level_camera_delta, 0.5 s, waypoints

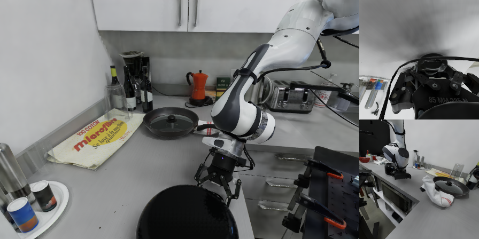R 102 483 367, -35 76 -54, 84 0 -54, 87. Camera 497, 1 45 89, 100 -1 0

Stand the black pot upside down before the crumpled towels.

R512444518516499489501
